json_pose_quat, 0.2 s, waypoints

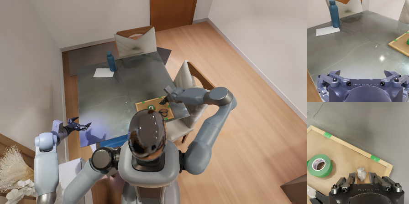R 578 -62 26, 32 38 -87, 77 -64 0, 31. L 298 459 202, 75 -28 -60, -36 -93 -2, 103. Camera -192 -31 1198, 55 3 -83, 4 -100 0
{"right": {"position": [0.578, -0.062, 0.026], "rotation": [0.110, -0.876, -0.408, -0.233], "gripper": 0.031}, "left": {"position": [0.298, 0.459, 0.202], "rotation": [0.074, 0.880, -0.165, 0.440], "gripper": 0.103}}

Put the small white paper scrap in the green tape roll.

{"right": {"position": [0.577, -0.064, 0.052], "gripper": 0.034}}
